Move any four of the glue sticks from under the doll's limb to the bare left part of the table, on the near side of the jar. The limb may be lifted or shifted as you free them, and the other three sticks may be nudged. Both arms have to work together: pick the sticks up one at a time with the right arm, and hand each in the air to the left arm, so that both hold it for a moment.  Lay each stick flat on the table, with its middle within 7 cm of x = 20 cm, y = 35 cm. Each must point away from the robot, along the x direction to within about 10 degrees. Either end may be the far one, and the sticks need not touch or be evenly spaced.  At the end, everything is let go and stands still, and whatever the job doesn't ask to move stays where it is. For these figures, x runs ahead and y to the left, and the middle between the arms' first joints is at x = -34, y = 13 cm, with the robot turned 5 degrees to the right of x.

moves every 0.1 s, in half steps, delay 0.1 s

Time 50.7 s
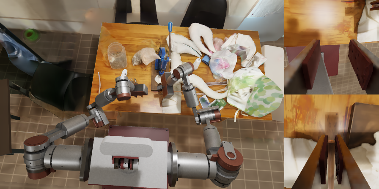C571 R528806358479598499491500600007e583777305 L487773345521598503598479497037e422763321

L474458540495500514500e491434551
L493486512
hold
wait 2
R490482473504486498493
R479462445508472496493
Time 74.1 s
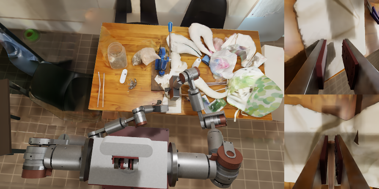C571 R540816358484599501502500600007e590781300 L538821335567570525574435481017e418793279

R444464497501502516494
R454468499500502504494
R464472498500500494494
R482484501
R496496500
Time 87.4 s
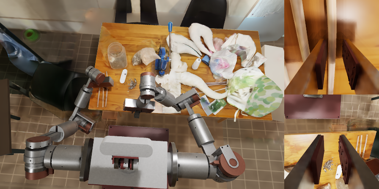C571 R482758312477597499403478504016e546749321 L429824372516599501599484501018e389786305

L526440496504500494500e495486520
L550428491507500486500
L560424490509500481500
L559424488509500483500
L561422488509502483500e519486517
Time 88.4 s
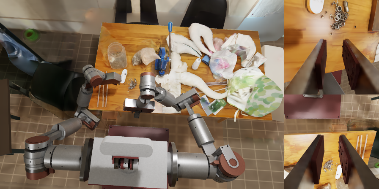C571 R482758312477597499403478504016e546749321 L454787367540591512591460497018e399780312

Le480498507
hold
hold
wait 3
R505506514498506500500e510506501
R523526551494524502500e540524502
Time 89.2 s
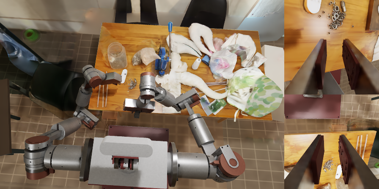C571 R482759312478597498403478505016e549750321 L454786367541591512591459497018e398780313

R552554597488548505500e582546501
R590584635482568503500e618564493
R636616654480582499500e641574477
R688644655482590493500e660578456
R737664636483592485500e669574438
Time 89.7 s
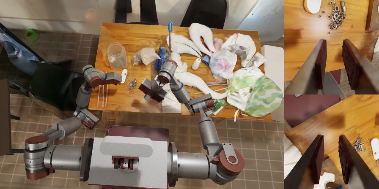C571 R506780343475597499422480559016e574763317 L454786367541591512591459497018e398780313

R773670600487588479500e666562422
R780654559490578475500e651546413
R766630522490566473500e627530416
R710592497493548478500e594516432
R630552490497528486500e555508457
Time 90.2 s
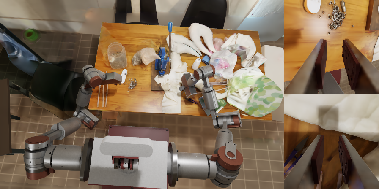C571 R580821362498600500484500599016e612776298 L454786367541591512591459497018e398780313

R550520495500510494500e521502483
R508504500
hold
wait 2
L508504502e502502498
L532520500500498498500e509508489
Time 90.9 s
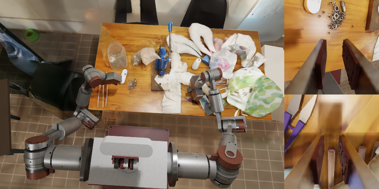C571 R586823361501600500488500599016e618777293 L455786367541590512591459497018e398780312

L562538498502496496500e517516477
L588556493502496494500e522522467
L609568485504496494500e530526458
L627576474506498492500e535528450
L640578461507500490500e537528444
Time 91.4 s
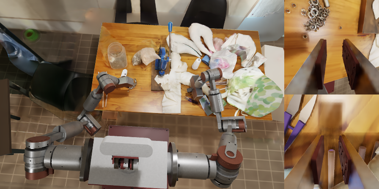C571 R586823361501600500488500599016e618777293 L481801365546587517589454499018e404785303

L647576449509502487500e538526438
L650564435511504485500e540522437
L648550425513506485500e538518438
L639538417513510483500e536514440
L623524418511510483500e531510446
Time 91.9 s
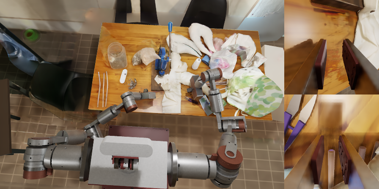C571 R586823361501600500488500599016e618777293 L516816350556579524582444491018e413791289

L602512426509508485500e527508456
L576504439507508488500e520504467
L542502463504504494500e511502481
L515500487e504500492
L504500498
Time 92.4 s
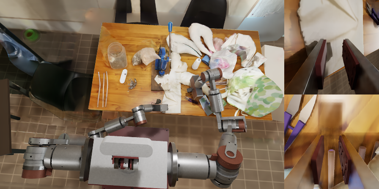C571 R586823361501600500488500599016e618777293 L537819335566571525575437482018e419792280

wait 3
R506500500 L500502500
R512502501 L498506500
R512502501 L498506500
R510502501 L500506500500502498500
R510502501 L500506500
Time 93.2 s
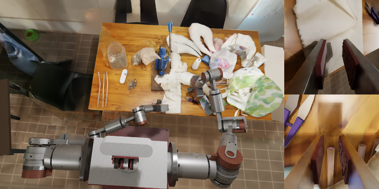C571 R588823362501600501488499599016e619777293 L538819335567571525575436481018e419792280

R508502502 L500504500
R508502502 L500504500
R506502502498502500500 L500504500
R506500500 L500504500
R504500500
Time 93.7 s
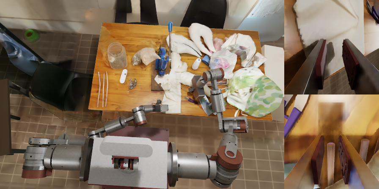C571 R590824362500600500489500599016e619777293 L538820335567570524574436481018e418793280

R504502500
R504504500 L500502500
R502504500 L500504500
R502504500
R504504500
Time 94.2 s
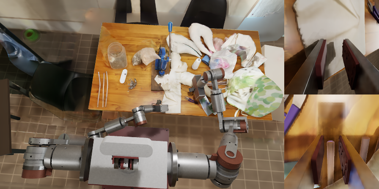C571 R590824362500600500489500599016e620777293 L538821335567570524574436481018e418793280

R504504500
R502504500 L500502500
R502504502 L500504500
R502504502
R504504500
